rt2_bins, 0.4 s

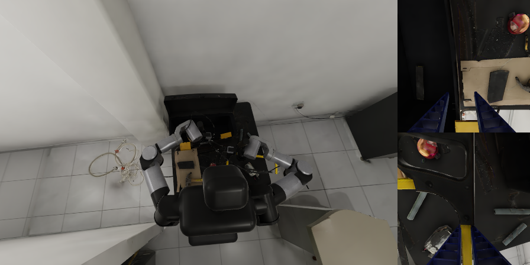R 304 -223 203, 11 15 -98, 97 -22 8, 16. L 411 61 213, 4 -11 -99, -100 -2 -4, 39. Camera 49 56 1369, 35 -1 -94, -9 -100 -2

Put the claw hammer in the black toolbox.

0 128 128 128 128 128 128 255 100 147 151 143 133 119 118
